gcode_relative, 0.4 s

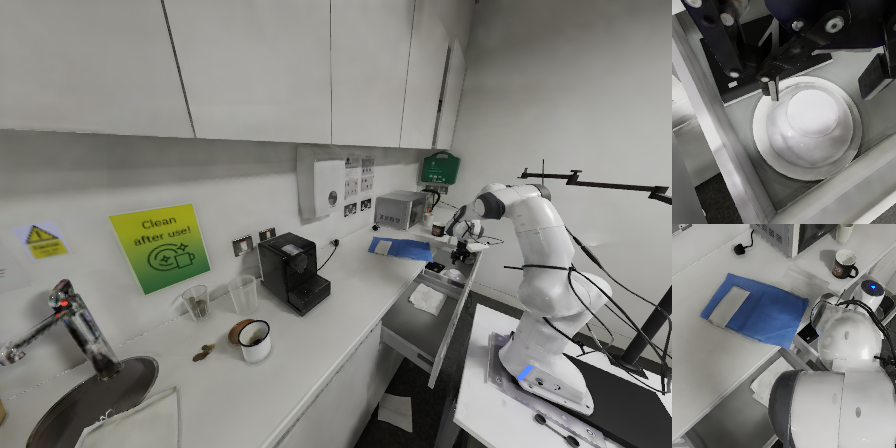R 301 -548 -73, 3 0 -100, -53 -85 -1, 76. Camera 220 784 605, 61 -71 -35, -76 -65 0

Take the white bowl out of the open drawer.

G91 G1 X0.1 Y0.3 Z-0.1 A0.0 B-0.2 C0.1 S75.7
